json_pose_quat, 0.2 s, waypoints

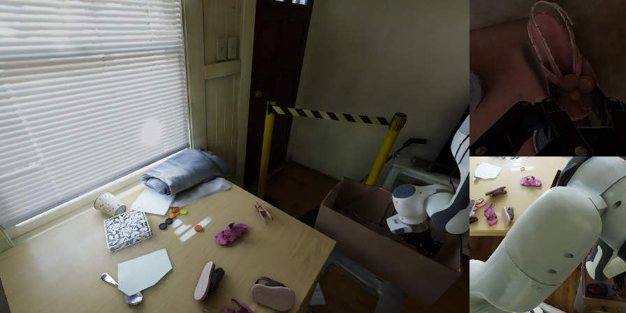R 281 -296 -43, -36 -41 -84, -93 5 37, 39. Camera 176 702 754, 73 -45 -52, -51 -86 3
{"arm": {"position": [0.281, -0.296, -0.043], "rotation": [0.283, 0.689, -0.667, 0.014], "gripper": 0.039}}

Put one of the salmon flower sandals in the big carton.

{"arm": {"position": [0.284, -0.302, -0.071], "rotation": [0.283, 0.688, -0.668, 0.018], "gripper": 0.000}}
